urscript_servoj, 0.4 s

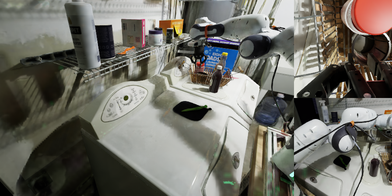R joints -34 59 -4 -40 -3 95 -141, 607 -482 125, -13 -5 -99, -95 -27 14, 27. Camera 287 661 505, 49 -69 -53, -80 -59 3
servoj([-0.6004, 1.0381, -0.0768, -0.6901, -0.0456, 1.6631, -2.4644])
rq_move(174)

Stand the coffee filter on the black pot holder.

servoj([-0.6099, 1.0646, -0.0726, -0.6604, -0.0334, 1.6683, -2.4811])
rq_move(172)
